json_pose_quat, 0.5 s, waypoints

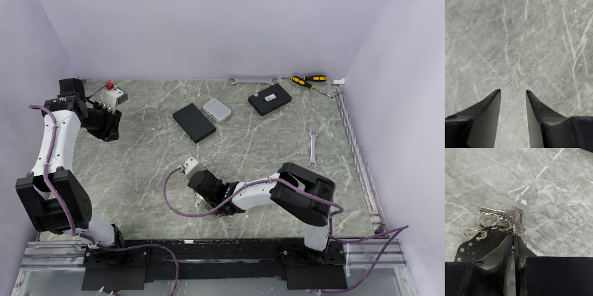R 254 44 27, 74 38 -56, 62 -70 35, 3. L 344 332 177, 46 -31 -83, -55 -83 1, 29. Camera -175 7 957, 51 -3 -86, -1 -100 3
{"right": {"position": [0.254, 0.044, 0.027], "rotation": [0.012, -0.793, -0.387, -0.471], "gripper": 0.003}, "left": {"position": [0.344, 0.332, 0.177], "rotation": [0.088, 0.917, -0.274, 0.276], "gripper": 0.029}}

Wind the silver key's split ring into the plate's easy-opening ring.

{"right": {"position": [0.251, 0.039, 0.027], "rotation": [0.005, -0.790, -0.392, -0.471], "gripper": 0.000}, "left": {"position": [0.345, 0.332, 0.176], "rotation": [0.088, 0.918, -0.272, 0.275], "gripper": 0.030}}
